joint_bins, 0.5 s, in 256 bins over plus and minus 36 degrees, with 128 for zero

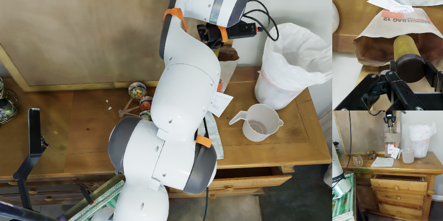R joints 22 18 10 -78 -3 100 -27, 586 334 1120, 5 8 -100, -86 51 0, 44. Camera 55 -67 1871, 28 35 -89, 79 -62 0

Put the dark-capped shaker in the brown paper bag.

127 128 127 90 128 166 128 13
